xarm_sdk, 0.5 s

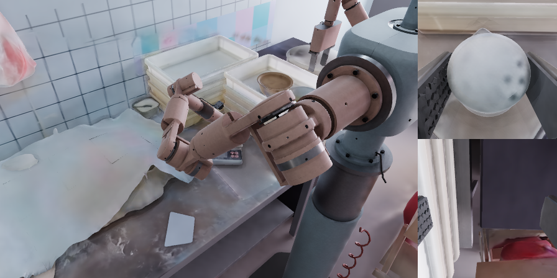R 428 -407 252, 1 1 -100, 4 -100 -1, 82. L 511 65 119, 0 -71 -71, -100 0 0, 49. Camera -238 761 898, 59 -48 -65, -63 -77 0
right.set_servo_cartesian([427.6, -407.2, 251.7, -179.2, -0.7, 2.2])
right.set_gripper_position(849)
left.set_servo_cartesian([510.6, 64.7, 119.2, -179.9, -44.9, -90.1])
left.set_gripper_position(511)

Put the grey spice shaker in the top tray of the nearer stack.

right.set_servo_cartesian([427.6, -407.4, 251.9, -179.2, -0.7, 2.3])
left.set_servo_cartesian([509.0, 64.7, 211.1, -179.9, -44.9, -90.1])
left.set_gripper_position(74)
